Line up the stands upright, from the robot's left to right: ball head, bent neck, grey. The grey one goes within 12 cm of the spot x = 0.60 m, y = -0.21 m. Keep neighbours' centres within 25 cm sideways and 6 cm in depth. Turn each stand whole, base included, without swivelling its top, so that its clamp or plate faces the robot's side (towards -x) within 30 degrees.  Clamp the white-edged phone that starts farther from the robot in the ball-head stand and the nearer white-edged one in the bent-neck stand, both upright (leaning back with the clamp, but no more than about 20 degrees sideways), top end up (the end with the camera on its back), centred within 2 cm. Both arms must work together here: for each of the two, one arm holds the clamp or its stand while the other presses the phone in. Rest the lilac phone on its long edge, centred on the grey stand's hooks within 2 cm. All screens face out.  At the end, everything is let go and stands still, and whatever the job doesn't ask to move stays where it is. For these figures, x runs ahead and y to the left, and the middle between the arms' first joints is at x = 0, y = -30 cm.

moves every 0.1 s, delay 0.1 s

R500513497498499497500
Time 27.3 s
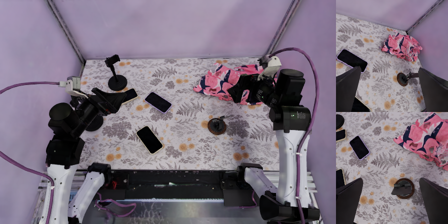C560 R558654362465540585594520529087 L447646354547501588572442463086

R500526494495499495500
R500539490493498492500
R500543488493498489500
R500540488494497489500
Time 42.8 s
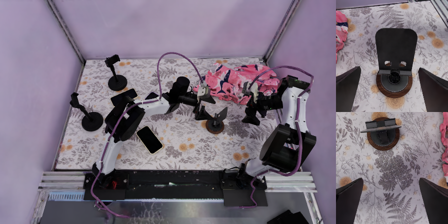C560 R575698360436571529539498592086 L545706369596516476475499403086

R497494498 L503495496
R498498499 L502498497
hold
L499502500
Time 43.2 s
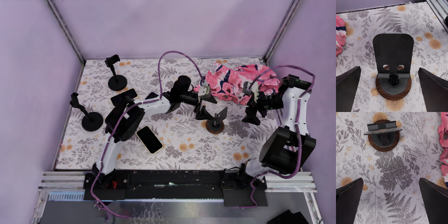C560 R574696360435570530539497592086 L546705368595516473472500404086

hold
hold
hold
hold
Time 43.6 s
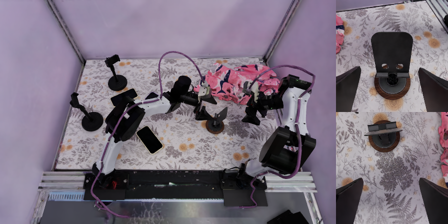C560 R574696360435570530539497592086 L546706367595516472472500404086

L506503499
L512507496500500499500
L519510494
L522510493500501499500
L519505496
L517500500
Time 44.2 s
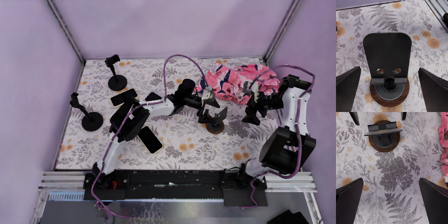C560 R574696360435570530540497592086 L550710364594517469469499405086

L514498502500497498500
L514498502500496498500
L513499501500496499500
L513499500499497499500
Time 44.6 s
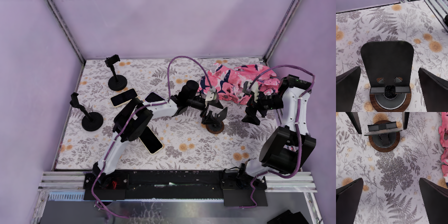C560 R574696360435570530540497592086 L554711363593516468468500405086

L513498501500497499500
L512498502499497499500
L509499502499496499500
L506499503499496500500
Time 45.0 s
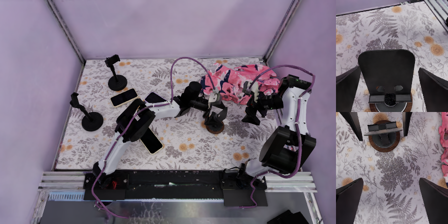C560 R574696360435570530540497592086 L557711363594516468468501405086

L504498503499497499500
L503498503499497499500
L503498503499497499500
L503497503499497499460
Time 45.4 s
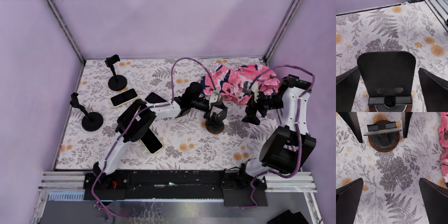C560 R574696360435570530540497592086 L558712362594516469468500405086

L503497503499497499460
L502498502499498500460
L501499501500499500460
L501499500500500500460
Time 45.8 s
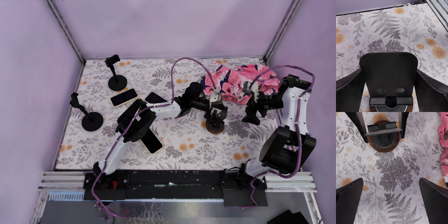C560 R574696360435570530540497592086 L558711363594515471471499404068

L501499500500500500460
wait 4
L499492500
L499485500
L499475499
L499465499
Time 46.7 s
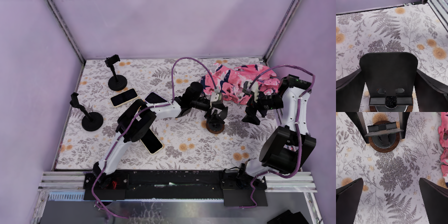C560 R574696360435570530540497592086 L559711363594516471471498404068

L496453503502499498490
L493441507503497497490
L486430517504493496490
L487432514505494494490
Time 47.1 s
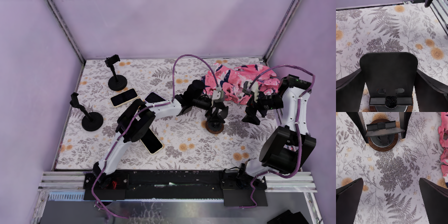C560 R574696360435570530540497592086 L559710364594520472472494404068

L482425522505490493490
L475427535505485494490
L477439530504487495490
L473437537505484495490
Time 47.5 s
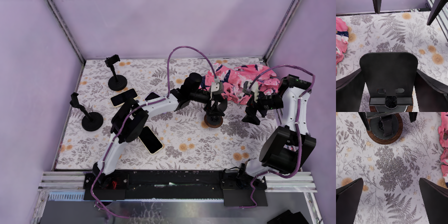C560 R574696360435570530540497592086 L555699369596519480481494402068

L472440537505484495490
L471441538505482495490
L469439540506481494490
L476444529506486494490
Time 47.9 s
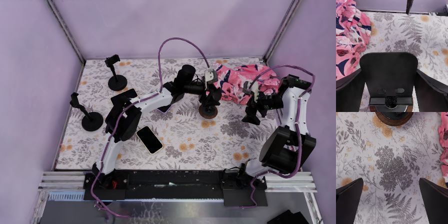C560 R574696360435570530540497592086 L549694381598521495497494400068

L475446530507486494490
L474448532507485494490
L471448536506482495490
L466446542507480494490
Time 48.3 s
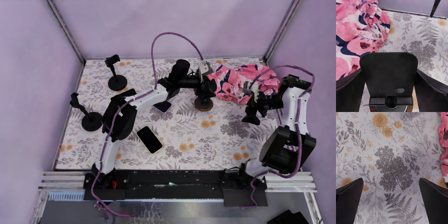C560 R574696360435570530540497592086 L544691390597522509511494401068

L465445544508479494490
L465444543508479494490
L466446543508479494490
L466448543508479494490
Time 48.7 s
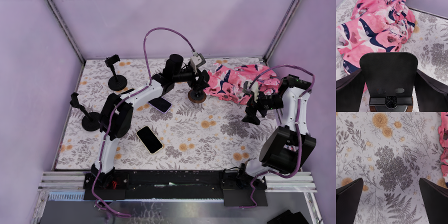C560 R574696360435570530540497592086 L536689403593523528530494405068

L466451542509480494490
L465456543508479495490
L465461544508479495490
L466465544507479495490
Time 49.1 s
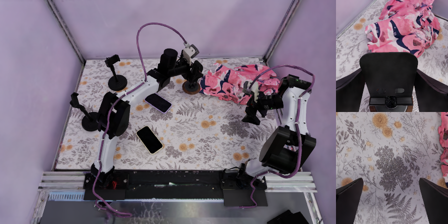C560 R574696360435570530540497592086 L528685415586522545547496412068

L467472545507479496490
L467480547506479497490
L467488548504479497490
L466496548503479498490
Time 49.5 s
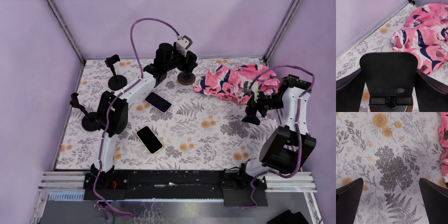C560 R574696360435570530540497592086 L521681427577519561562498422068

L465498547503478498490
L465497547504478498490
L466496546505479497490
L467496545506479497490
